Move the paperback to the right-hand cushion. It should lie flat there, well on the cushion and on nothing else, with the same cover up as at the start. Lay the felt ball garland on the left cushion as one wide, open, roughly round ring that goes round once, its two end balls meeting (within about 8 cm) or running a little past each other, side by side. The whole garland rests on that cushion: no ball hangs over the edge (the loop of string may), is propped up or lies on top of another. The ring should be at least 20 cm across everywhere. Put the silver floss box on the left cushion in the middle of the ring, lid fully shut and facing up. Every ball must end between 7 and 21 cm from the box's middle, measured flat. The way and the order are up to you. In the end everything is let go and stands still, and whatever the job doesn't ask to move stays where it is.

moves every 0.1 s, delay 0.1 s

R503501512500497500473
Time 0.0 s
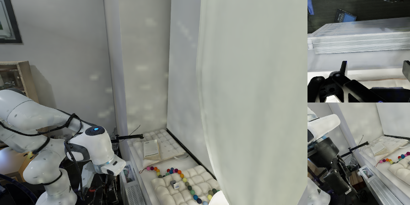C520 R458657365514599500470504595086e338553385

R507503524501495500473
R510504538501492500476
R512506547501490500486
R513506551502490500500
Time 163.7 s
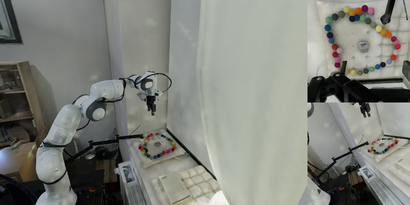C520 R497623519498600505463495593086e414572432

hold
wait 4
R500506501500504501460
R500510504500508502460
R500519508500516504460
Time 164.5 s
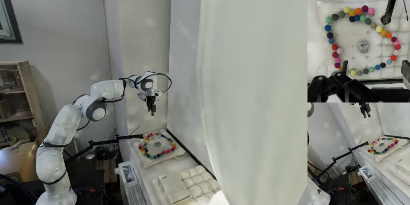C520 R497624519498600505464495593078e414572432

R501525513501523506460
R502530516501527506460
R504531519501529506460
R506530522501529506460
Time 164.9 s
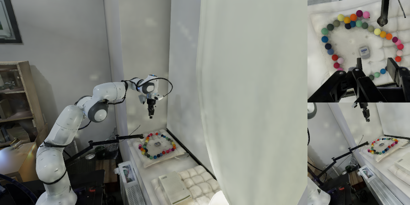C520 R495632520492600505482494598038e416575434

R508529525502530505468
R509529526502530505478
R509529526502531505488
R509529525502531505500
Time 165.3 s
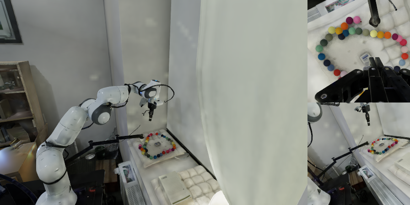C520 R495642525486599507509494599003e419580437

R509529525501531505500
R509529525501530505500
R509529525501530505500
R509529526501530505498
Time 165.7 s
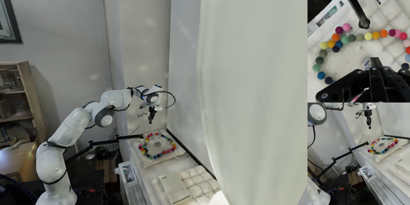C520 R495651530481597511536496593001e422585439

R509529525501531505498
R509529525501531505498
R508529525501531506498
R508530524501531506498
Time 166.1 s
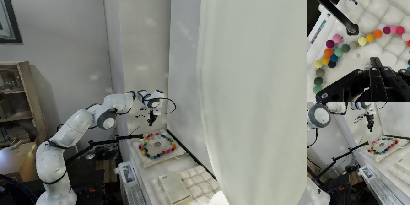C520 R495660535478596517560500580001e424590441

R508530524501531506498
R508531523501531506498
R506531523501530506498
R505531522500530506498
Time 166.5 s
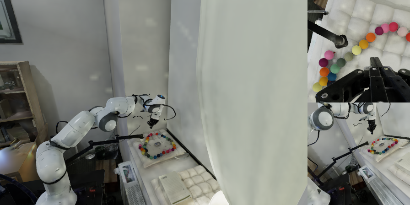C520 R496669540476594524580505560001e425595443

R504531521500531506498
R504531520500531506498
R504531520500531506498
R504532519500530507498
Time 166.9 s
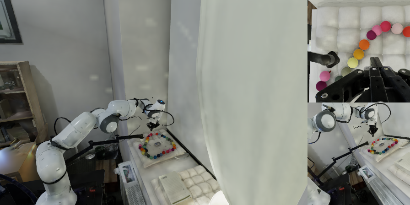C520 R496679546476592531593512536001e426598444

R504534519500530507498
R503538519500525505498
R501543520500519503498
R501534516500513501498
